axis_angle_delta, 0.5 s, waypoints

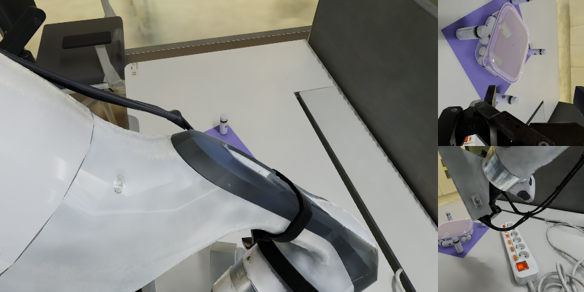R 477 24 213, 0 84 -55, 16 54 83, 83. Camera 358 -225 779, 15 60 -78, 97 -24 0

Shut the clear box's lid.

done
